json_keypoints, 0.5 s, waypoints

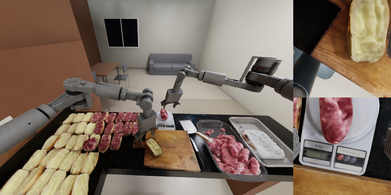R 673 -183 192, 33 3 -94, 11 -99 1, 73. L 427 -3 151, 3 1 -100, 53 -85 0, 78. Base. Camera 54 1 695, 83 -1 -55, -1 -100 0
{"right": {"points": [634.2, -186.0, 305.7, 668.1, -136.3, 191.9, 678.6, -228.9, 192.7]}, "left": {"points": [423.3, -4.5, 270.7, 452.6, -44.6, 151.0, 400.7, 38.5, 150.5]}, "base": [0.0, 0.0, 0.000]}

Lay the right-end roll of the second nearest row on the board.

{"done": true}
